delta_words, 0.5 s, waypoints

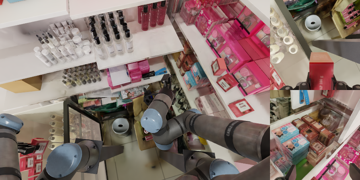R 174 597 306, 46 48 75, -31 -71 64, 88. L -551 673 -5, 21 98 4, 95 -19 -25, 32. Camera 937, -4 91 41, 100 5 0

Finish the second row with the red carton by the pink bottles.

R right 193 down 2 near 25 tipnear 22 cw 7 tipright 37 close 1 L left 72 down 78 near 167 tipnear 6 ccw 21 tipleft 7 close 32
